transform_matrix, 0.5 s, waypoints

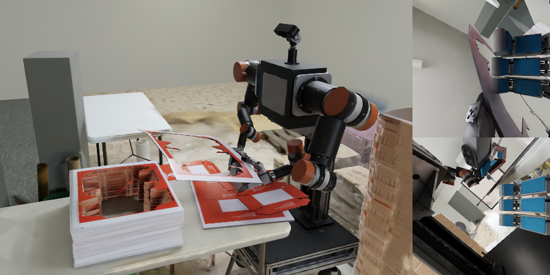R 161 -112 11, -39 87 31, -1 -33 94, 35, tips -99 -64 137, -99 -112 135, -73 -127 132, -48 -144 129. L 388 247 215, 27 -58 77, 75 -38 -54, 0, tips -99 72 131, -80 84 110, -49 89 91, -24 102 79. Camera 1035 1614 867, -32 -88 -34, -94 34 0
right matrix: -0.922 -0.005 -0.387 0.161 -0.363 -0.333 0.870 -0.112 -0.133 0.943 0.305 0.011; gripper: 0.035; thumb: -0.099 -0.064 0.137; index: -0.099 -0.112 0.135; middle: -0.073 -0.127 0.132; ring: -0.048 -0.144 0.129
left matrix: -0.607 0.749 0.266 0.388 -0.722 -0.380 -0.578 0.247 -0.331 -0.543 0.772 0.215; gripper: 0.000; thumb: -0.099 0.072 0.131; index: -0.080 0.084 0.110; middle: -0.049 0.089 0.091; ring: -0.024 0.102 0.079

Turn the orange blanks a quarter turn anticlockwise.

right matrix: -0.985 0.072 0.155 0.077 0.085 -0.581 0.809 -0.023 0.148 0.811 0.566 0.001; gripper: 0.037; thumb: -0.099 -0.065 0.136; index: -0.100 -0.112 0.136; ring: -0.048 -0.145 0.129
left matrix: -0.670 0.676 0.307 0.536 -0.686 -0.406 -0.603 0.275 -0.283 -0.614 0.736 0.264; ring: -0.024 0.102 0.078
